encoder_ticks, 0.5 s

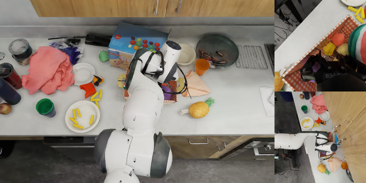R joints -4 46 -11 -75 20 105 23, 667 -92 46, -20 26 -94, 70 71 5, 59. Camera 157 -56 1073, 46 2 -89, 4 -100 0
1998,2571,1922,1190,2281,3237,2310,59

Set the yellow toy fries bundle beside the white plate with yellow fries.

2007,2582,1920,1184,2279,3269,2319,59
